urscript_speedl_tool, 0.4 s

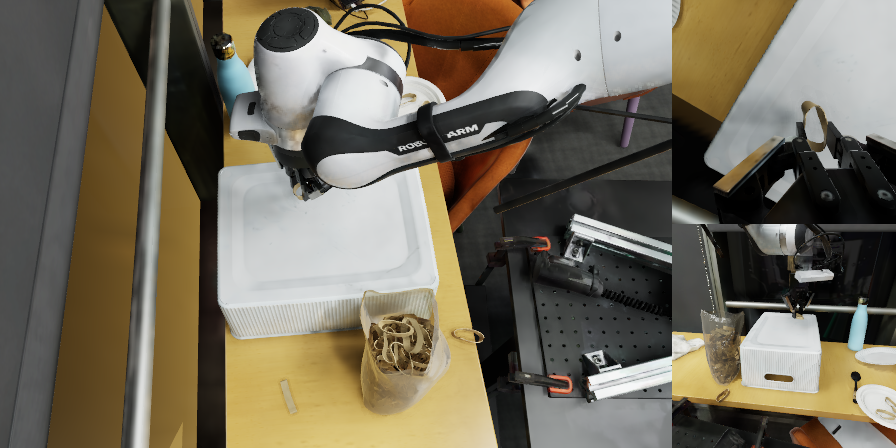R -62 777 450, -1 100 0, 66 1 -75, 27. Camera 985, -1 90 44, 100 1 0

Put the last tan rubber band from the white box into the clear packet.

speedl(in_tool([0.001, 0.001, 0.003, 0.00, 0.00, 0.00]), a=5)
rq_move(254)
